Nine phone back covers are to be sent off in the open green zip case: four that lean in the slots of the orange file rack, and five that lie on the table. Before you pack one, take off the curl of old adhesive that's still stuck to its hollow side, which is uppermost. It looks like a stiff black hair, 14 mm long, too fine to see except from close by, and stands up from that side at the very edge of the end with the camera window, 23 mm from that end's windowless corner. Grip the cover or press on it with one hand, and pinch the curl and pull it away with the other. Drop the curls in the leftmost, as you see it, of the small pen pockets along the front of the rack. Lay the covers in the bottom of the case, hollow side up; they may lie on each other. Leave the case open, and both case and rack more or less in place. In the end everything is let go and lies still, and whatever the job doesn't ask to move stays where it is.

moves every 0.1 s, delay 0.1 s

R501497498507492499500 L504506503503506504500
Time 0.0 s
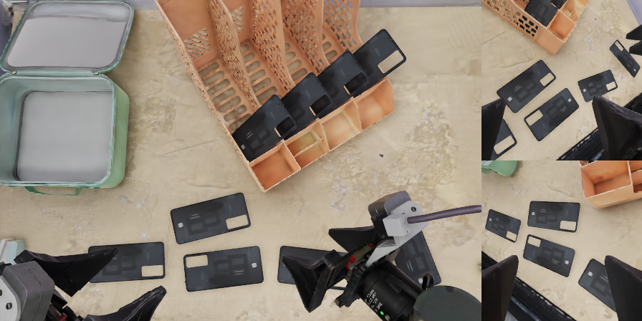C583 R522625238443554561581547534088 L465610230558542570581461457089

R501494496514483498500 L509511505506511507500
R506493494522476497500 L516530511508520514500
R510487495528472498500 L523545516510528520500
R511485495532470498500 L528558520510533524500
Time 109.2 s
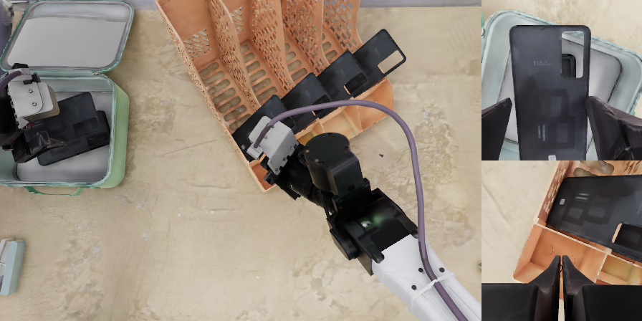C583 R510657271441567545559498581002 L415644288553580526533509406076

R500506501 L483556499495500503490
R500507500 L493566495494502501490
R500507500 L496566490493502500490
R500505500 L496558491494501500490
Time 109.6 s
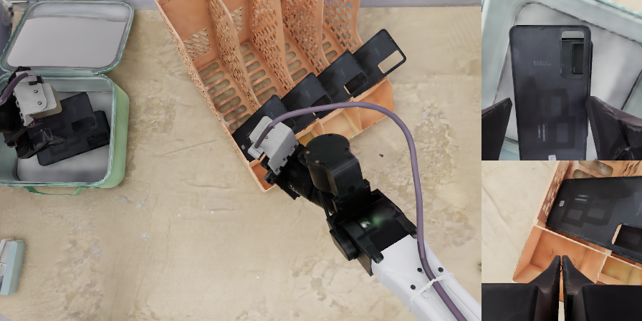C583 R510657271440566546560499580002 L410657289551582526535507407076

R500503501 L495543492495501501490
L496533492496501501490
L496524491496501500490
L497520489495501500490
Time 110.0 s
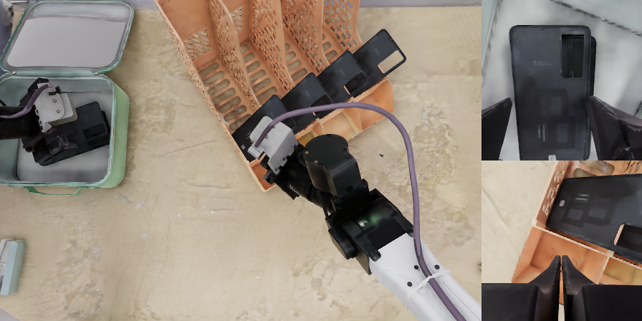C583 R510658271440566546560499580002 L410667289551582525535507406076

L497517489494501500490
L497516488494501500490
L497516487493501500490
L498515487493501499490
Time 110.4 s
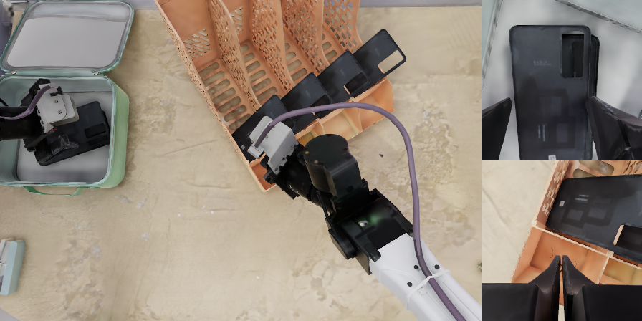C583 R510658271440566546560499580002 L410667290551582525535507406076

L498514488494501499490
L499509489495501499490
L500503491497500500490
L501500495
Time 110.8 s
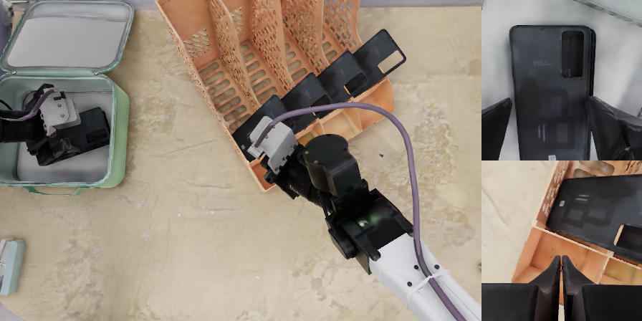C583 R510658271440566546560499580002 L409671288552583522534503406076

L502499497
L501496500
L501496501
L501496501
L501496501
L501496501
L501496501
L501496501
L501496501
L500496501
L500497501
L500497501
L500497501
L500497501
L500497501
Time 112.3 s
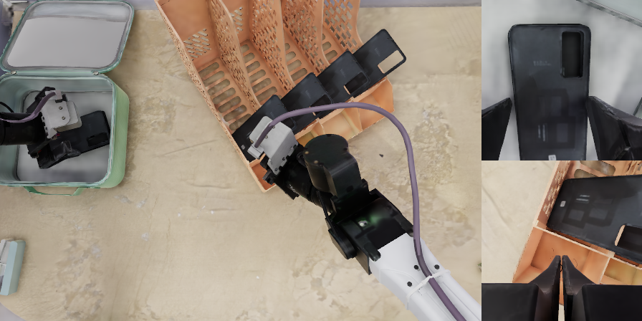C583 R509658271440566546560500580002 L409672286552583520534502406076

L501498501
hold
hold
hold
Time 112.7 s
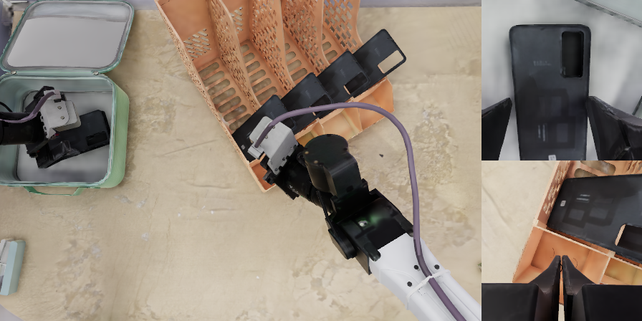C583 R510658271440566545560500580002 L409671286551583521534503406076

R500499500500500500528 L500500500499500500514
R500499500500500500528 L500501500499500500514
R500499500500500500523 L500500500500500500512
hold
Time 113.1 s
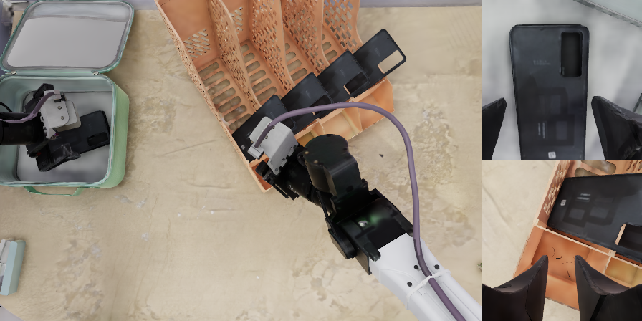C583 R510658270440566545560500580028 L409671286552583520534502406088

hold
hold
hold
R500499499 L500499500499500499500
